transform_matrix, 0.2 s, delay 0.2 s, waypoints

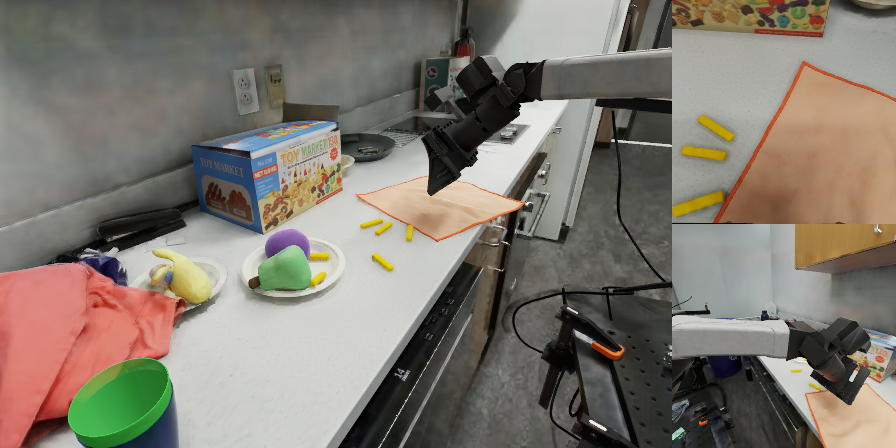R 468 -255 78, 71 -8 -70, -13 -99 -1, 74. Camera 371 471 358, 37 -81 -46, -92 -40 -4
matrix: 0.692 -0.130 0.710 0.468 -0.100 -0.991 -0.084 -0.255 0.715 -0.013 -0.699 0.078; gripper: 0.074

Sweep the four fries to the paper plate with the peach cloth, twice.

matrix: 0.699 -0.127 0.703 0.486 -0.097 -0.992 -0.083 -0.279 0.708 -0.011 -0.706 0.023
